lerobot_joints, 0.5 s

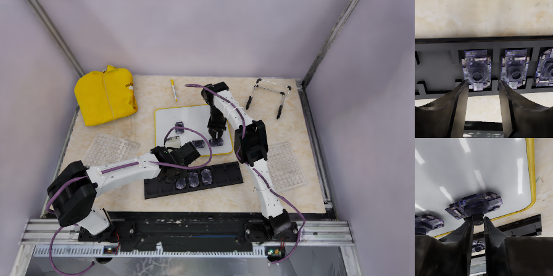R joints 25 148 137 -88 2 39, 383 -107 37, -15 -9 -98, -24 -96 13, 13. L joints -55 96 63 -43 -17 -64, 205 44 62, 36 -2 -93, 18 -98 9, 36. Camera -82 -48 931, 46 -2 -89, 0 -100 2
{"right_j1.pos": 24.9, "right_j2.pos": 148.2, "right_j3.pos": 137.2, "right_j4.pos": -88.0, "right_j5.pos": 2.1, "right_j6.pos": 39.5, "right_grip.pos": 15, "left_j1.pos": -54.8, "left_j2.pos": 96.1, "left_j3.pos": 63.1, "left_j4.pos": -43.3, "left_j5.pos": -16.9, "left_j6.pos": -64.4, "left_grip.pos": 41}

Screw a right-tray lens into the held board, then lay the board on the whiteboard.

{"right_j1.pos": 25.0, "right_j2.pos": 148.8, "right_j3.pos": 138.4, "right_j4.pos": -88.3, "right_j5.pos": 2.2, "right_j6.pos": 38.8, "right_grip.pos": 0, "left_j1.pos": -54.8, "left_j2.pos": 96.1, "left_j3.pos": 63.1, "left_j4.pos": -43.3, "left_j5.pos": -16.9, "left_j6.pos": -64.4, "left_grip.pos": 41}
